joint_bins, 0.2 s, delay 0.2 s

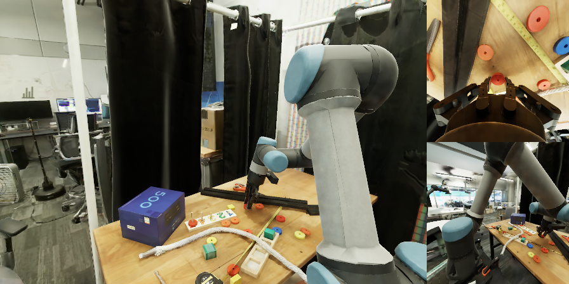R joints -220 -64 110 -136 -75 90, 554 -202 44, 16 20 -97, -77 64 1, 33. Camera 54 478 541, 70 -67 -25, -69 -72 -2

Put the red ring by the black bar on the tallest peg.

128 124 126 134 128 128 76
